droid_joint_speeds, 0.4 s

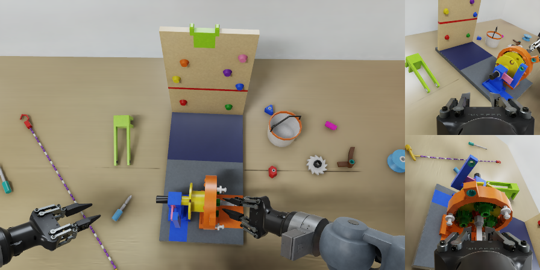R joints -3 17 -67 125 14 -7 -5, 365 -55 103, 42 70 -58, 84 -5 55, 24. L joints 15 18 53 -123 -74 -2 28, 333 247 169, 48 -68 -56, -72 -67 20, 36. Camera 152 1 913, 45 0 -90, 0 -100 0

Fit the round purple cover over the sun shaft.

[0.01, -0.14, 0.00, 0.06, -0.01, 0.07, -0.04, 0.76, 0.00, 0.00, 0.00, 0.00, 0.00, 0.00, 0.00, 0.65]
